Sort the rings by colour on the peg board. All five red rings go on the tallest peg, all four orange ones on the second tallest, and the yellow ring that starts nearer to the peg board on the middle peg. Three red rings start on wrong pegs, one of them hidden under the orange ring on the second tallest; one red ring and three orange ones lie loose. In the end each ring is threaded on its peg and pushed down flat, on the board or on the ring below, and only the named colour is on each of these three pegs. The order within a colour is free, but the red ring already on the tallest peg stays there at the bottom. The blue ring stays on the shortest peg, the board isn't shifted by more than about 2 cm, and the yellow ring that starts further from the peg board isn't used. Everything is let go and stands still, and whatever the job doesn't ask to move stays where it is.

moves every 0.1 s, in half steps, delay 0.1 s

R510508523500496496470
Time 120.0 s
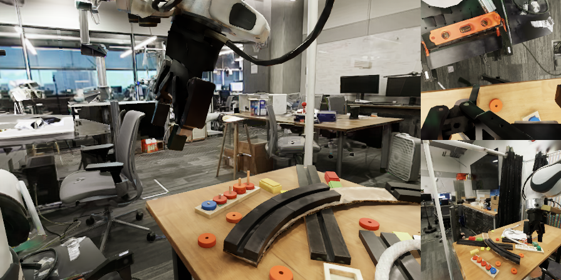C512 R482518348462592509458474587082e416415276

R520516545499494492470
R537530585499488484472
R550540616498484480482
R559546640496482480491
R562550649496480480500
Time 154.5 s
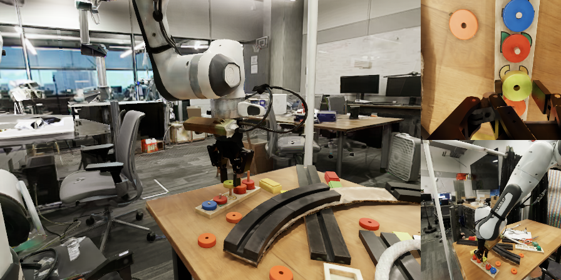C512 R512562412501600500427501569035e465420337

R498498504500502502490
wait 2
R500502502
R500504502
R500506502
R498510502
R498510504
R500510504
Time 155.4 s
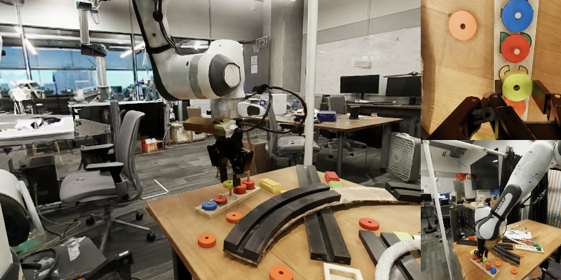C512 R512562412501600499428501569035e465420337

R500508506
R503506508
R503506508
R503506508
R503506510
R503506510
R505506510
R503506510
R503506508
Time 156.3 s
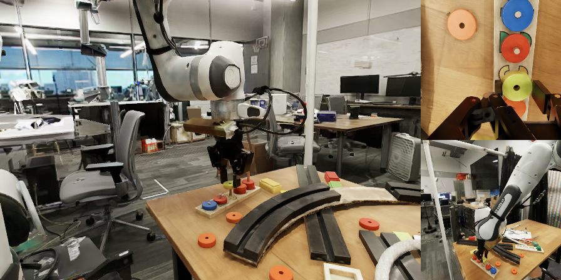C512 R512562413501600500428501569035e465420338

R502506506
R500504504
hold
hold
hold
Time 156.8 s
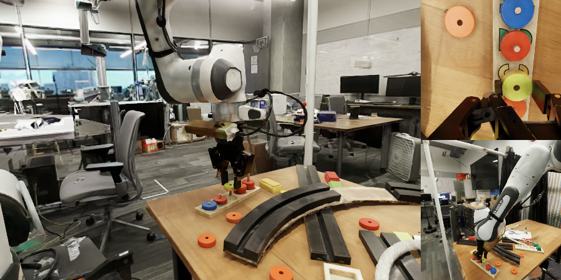C512 R513564414500600499428501569035e466421339

hold
hold
hold
hold
hold
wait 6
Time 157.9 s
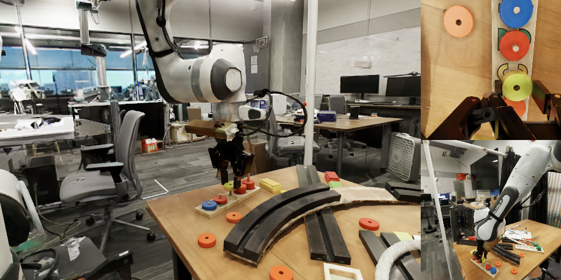C512 R513564414500600500428500570035e466421339

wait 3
R502510502
R504522506502500498490
R504532506
R504540506
R504544504
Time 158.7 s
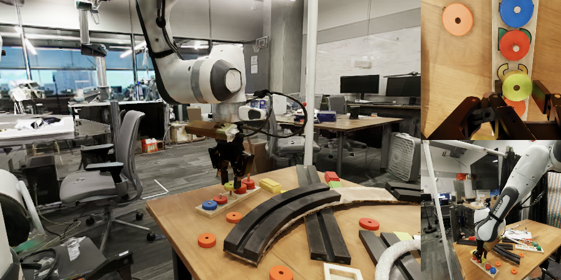C512 R513564414501600501428500569035e466422339

R504542504
R504532504
R504524504
R506516504
R506512504
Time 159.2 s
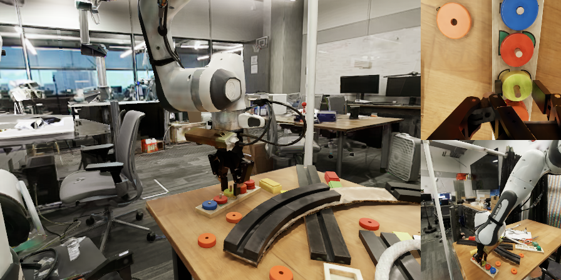C512 R513569414501600501428500569035e468423341

R500502496498500500525
R495492486494500502525
R495474486494500502525
R495456486494500502518
R495432488494500502509
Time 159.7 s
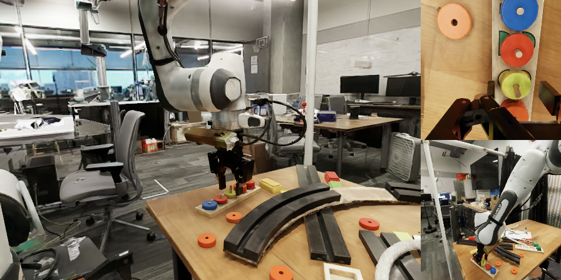C512 R513568414500600501428500569055e467423341

R495414488
R515416509
R533426531498498500500
R541476539
R541524539
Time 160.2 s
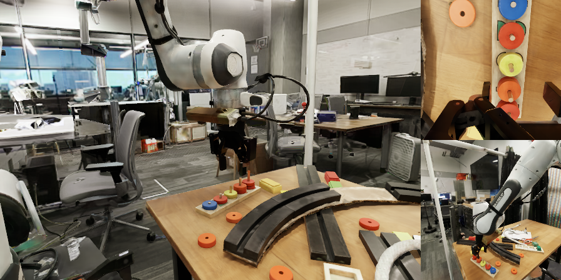C512 R515555417501600501428500569060e464419336

R530560524
R519578515494500504500
R515576511
R513564511
R513546509
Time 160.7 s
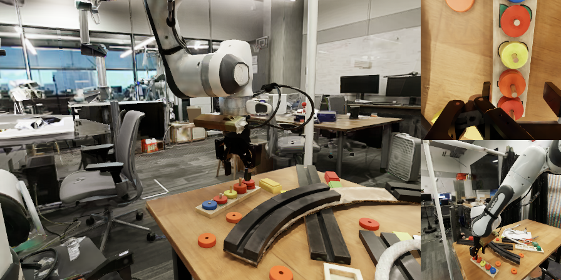C512 R518562419500600500427500569060e468423341

R513532509
R511520509
R511512507
R511510507
R511510507
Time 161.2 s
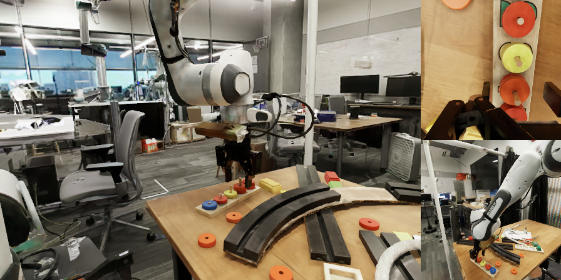C512 R518566420500600500427500569060e470426343

R509510507
R508510505
R508510505
R506508504
R504504502
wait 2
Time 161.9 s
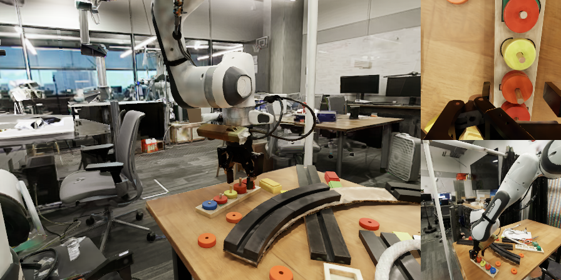C512 R519567420500600499427500569060e470427345

hold
hold
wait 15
R498500498500500500460
R498500498500500500460
R498500498500500500460
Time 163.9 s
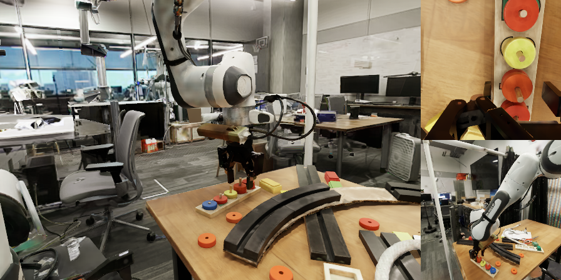C512 R520567420500600500427500569053e470427344

R498500500500500500460
R500500500500500500461
R500502500500500500465
R500502500500500500465
R500502500500500500465
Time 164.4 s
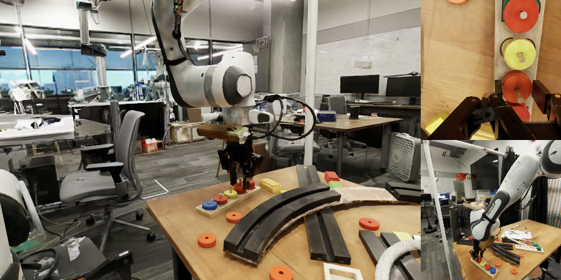C512 R519567420500600499427500569036e470427344

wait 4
R498496498
R496490496498500500490
R496482496
R496474496
R498468496
R496464494
R495462492
R495462492
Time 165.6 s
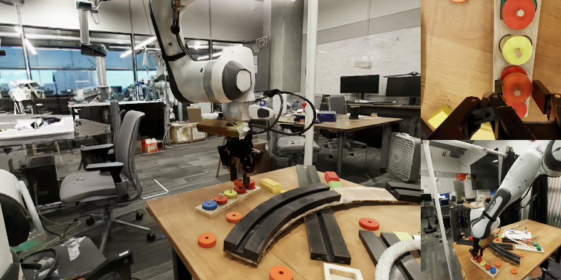C512 R520563421501600500427500569036e469425343

R495464492
R493464493
R478458496
R462450501
R425458512
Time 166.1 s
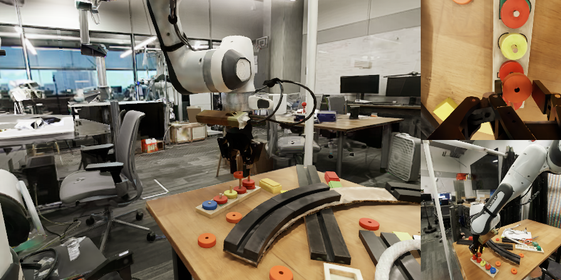C512 R519558421501600500427500568036e467423340

R393468523
R384496523498504502490
R387522521498506500490
R423552512498506500490
R456576508500508498490
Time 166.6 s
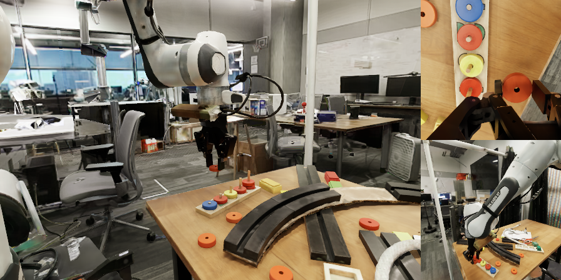C512 R501555425499600500425500567036e461420339

R486582505500506498490
R502584506500506498490
R509574509498506498490
R511562511498506496490
R513546513500506496490
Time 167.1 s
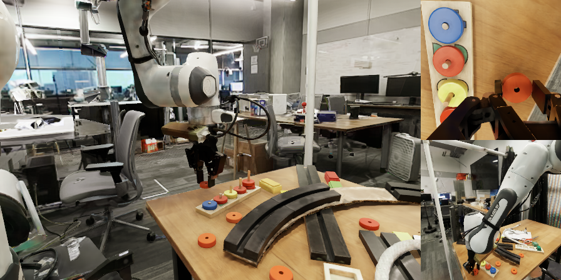C512 R495568424498600500426499567036e462424344

R513532517500504496490
R513520517500504496490
R513514517
R513510517500504496490
R513508517500504496490
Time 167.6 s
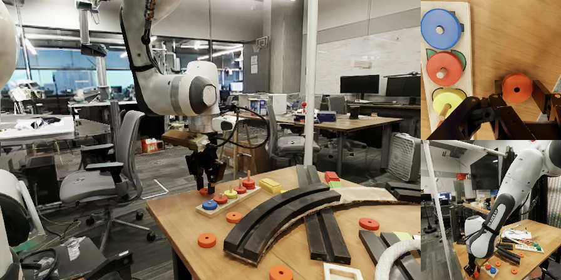C512 R495572424498600500426499568036e463426347

R513510517
R513510517
R513510515
R509508509
R506506505
hold
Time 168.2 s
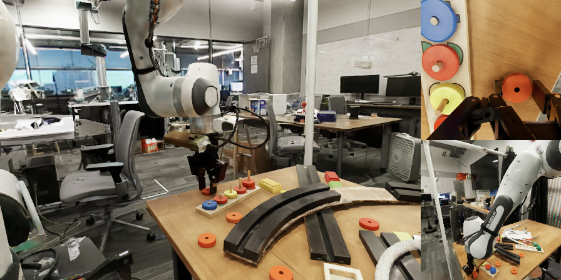C512 R497573426500600500428500569036e464427348

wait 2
R498500496
R498500496
R498500496
R498500496
R498500496
R498500496
R498500496
R498500496
R498500496
R498500496
R498500496
R498500496
R498500496
R497488492496500500525
R495476488496500502525
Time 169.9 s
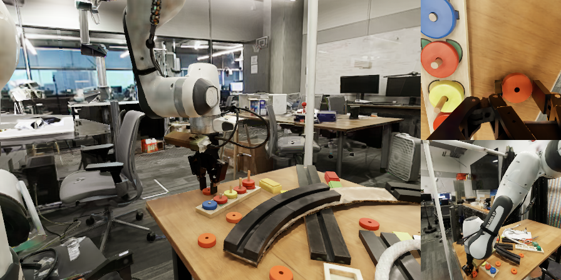C512 R497573427500600500428500569036e464427348

R495458488496500502525
R497440492498500500518
R498416496500500500509
R498400498
R519392492
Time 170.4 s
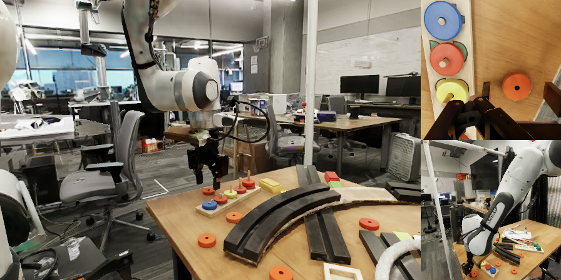C512 R497568426500600498428501569061e463425346

R539392487
R575418480
R600444476504498502500
R609478479
R603504484504496504500
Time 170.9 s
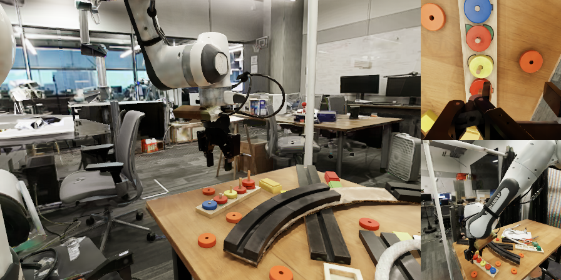C512 R508555422502600498429503570060e462420339

R572534496504496504500
R547558510504496506500
R524566522504496504500
R512566527506496504500
R510554529508498503500
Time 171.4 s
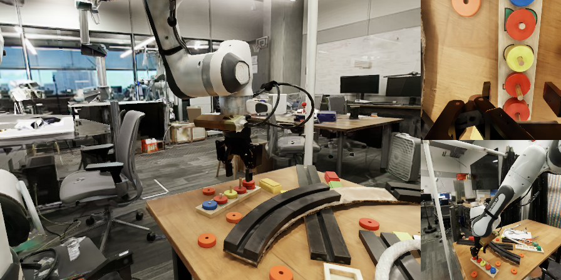C512 R519562417501600496428504570060e468424341

R510542527508498501500
R510526527508498501500
R510514525508498501500
R510502525508498501500
R510496525508498501500
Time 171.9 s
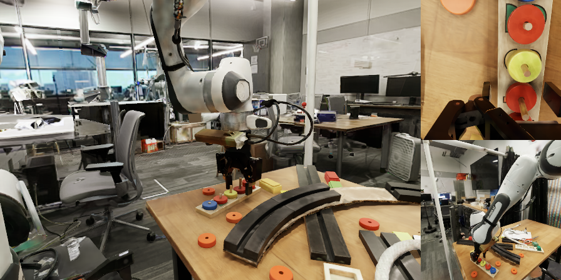C512 R518571418501600496428503570060e470428346

R510494525508498501500
R510492523508498501500
R508494523508498501500
R506496520506498502500
R503498512
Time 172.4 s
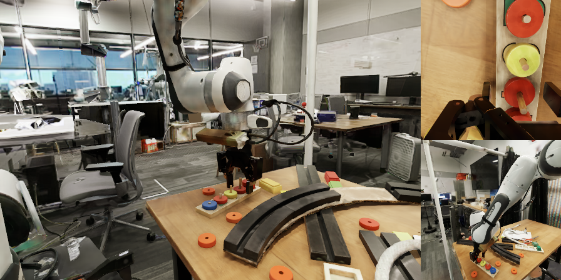C512 R519570420501600498428502569060e471428346

R502500506
hold
hold
hold
hold
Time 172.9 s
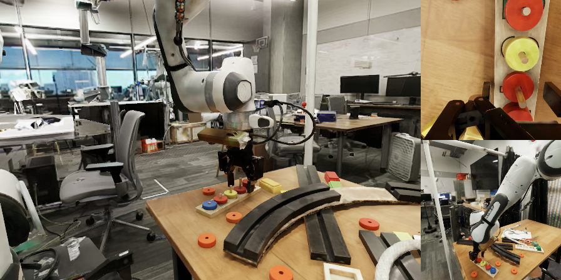C512 R520570421501600499427501569060e471429346

hold
R498500500500500500460
R498500500500500500460
R498500500500500500460
R500500498500500500460
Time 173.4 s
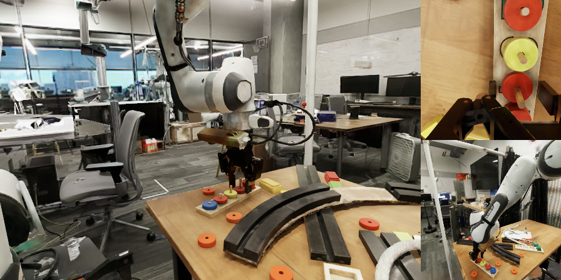C512 R520570421500600500427501569043e471429346

R500500498500500500462
R500500498500500500464
R500500498500500500464
R498500498500500500464
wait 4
R498494496
R495488492498500502490
R495478492
R495470492
R495462492
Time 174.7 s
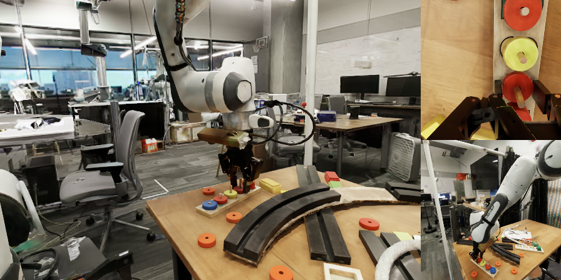C512 R520570421500600500427500569036e471428346

R495456490
R493452489
R491450489
R491450487
R491452487
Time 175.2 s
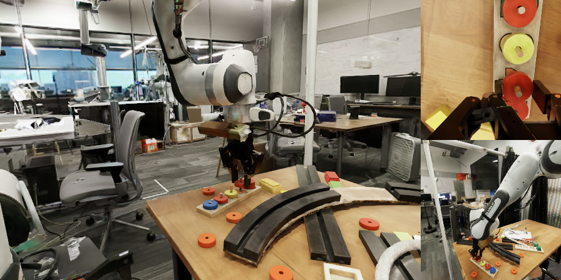C512 R521565422501600501427500569036e470426344

R491454485
R489454485
R500446494
R508438505
R526448524
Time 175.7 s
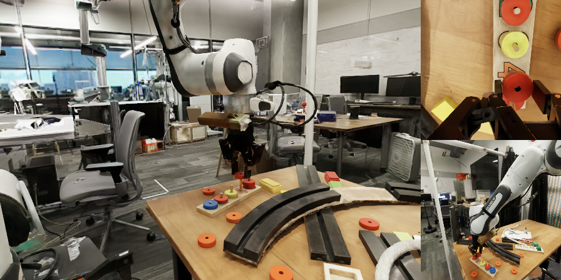C512 R521559422501600501427500569036e469424342

R542462543498500502490
R535492535
R524520524
R511528511
R504522506
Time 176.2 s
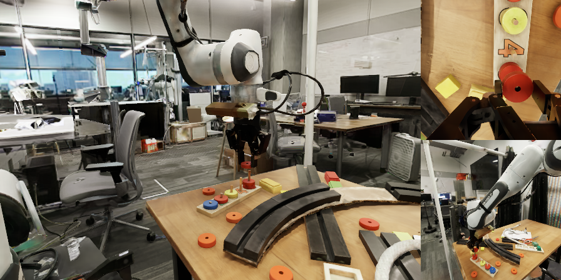C512 R526555427501600501427500569036e469425342

R504510506
R505500508
R504494506
R502496504
hold
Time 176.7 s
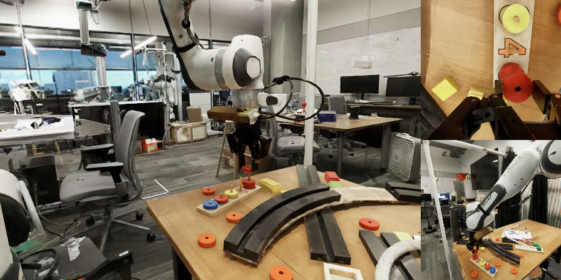C512 R526557428501600501427500569036e471427344

hold
hold
hold
hold
R502504502
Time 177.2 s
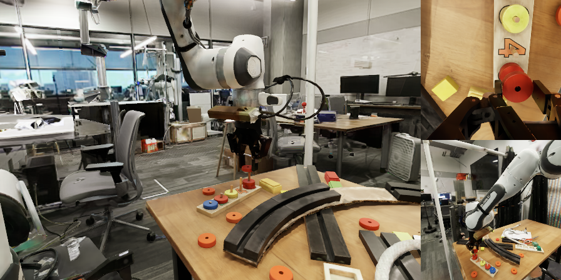C512 R526557428500600500427500569036e471427344

R504506506
R504508506
R502510504
R502508504
R502506504
